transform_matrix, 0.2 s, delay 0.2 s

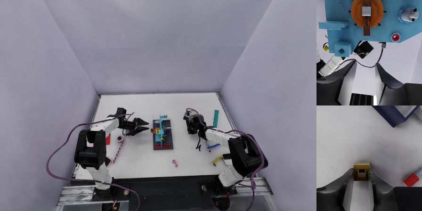R 372 -211 34, 64 13 -76, 23 -97 3, 23. L 343 104 147, 1 -87 -50, 100 1 -1, 32. Camera -55 41 878, 62 -2 -79, -4 -100 0
right matrix: 0.737 0.227 0.637 0.372 0.192 -0.973 0.126 -0.211 0.648 0.029 -0.761 0.034; gripper: 0.023
left matrix: -0.019 1.000 0.006 0.343 0.495 0.015 -0.869 0.104 -0.869 -0.014 -0.495 0.147; gripper: 0.032

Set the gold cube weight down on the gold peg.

right matrix: 0.496 0.601 0.627 0.331 0.539 -0.779 0.321 -0.158 0.681 0.179 -0.710 0.115; gripper: 0.011
left matrix: -0.018 1.000 0.006 0.343 0.495 0.015 -0.869 0.104 -0.869 -0.013 -0.495 0.147
